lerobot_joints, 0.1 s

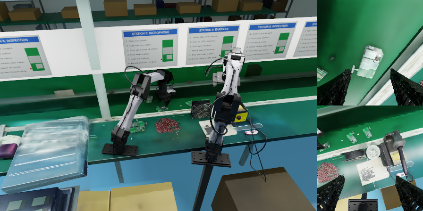R joints -14 77 99 -84 -6 -11, 277 -301 303, 47 0 -88, -2 -100 -1, 94. L joints -26 140 123 -72 2 20, 429 45 29, 0 -4 -100, -72 -70 3, 71. Camera -668 -41 902, 77 9 -63, 11 -99 0
{"right_j1.pos": -13.9, "right_j2.pos": 77.0, "right_j3.pos": 98.6, "right_j4.pos": -83.7, "right_j5.pos": -6.2, "right_j6.pos": -11.4, "right_grip.pos": 100, "left_j1.pos": -25.5, "left_j2.pos": 139.7, "left_j3.pos": 123.0, "left_j4.pos": -72.1, "left_j5.pos": 2.4, "left_j6.pos": 20.0, "left_grip.pos": 76}

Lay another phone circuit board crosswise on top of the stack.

{"right_j1.pos": -13.9, "right_j2.pos": 77.0, "right_j3.pos": 98.6, "right_j4.pos": -83.7, "right_j5.pos": -6.2, "right_j6.pos": -11.4, "right_grip.pos": 100, "left_j1.pos": -26.2, "left_j2.pos": 141.9, "left_j3.pos": 121.2, "left_j4.pos": -68.6, "left_j5.pos": 0.2, "left_j6.pos": 18.2, "left_grip.pos": 77}
